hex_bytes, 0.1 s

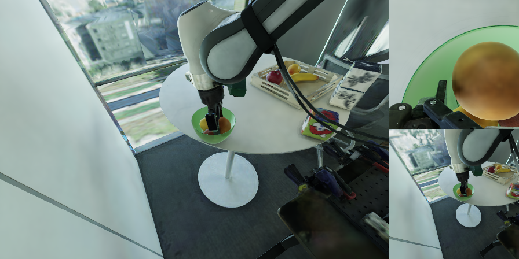R 56 391 397, 20 98 -5, -24 0 -97, 81. Camera 448, -6 71 70, 100 8 0

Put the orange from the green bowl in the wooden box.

801800816800800800179
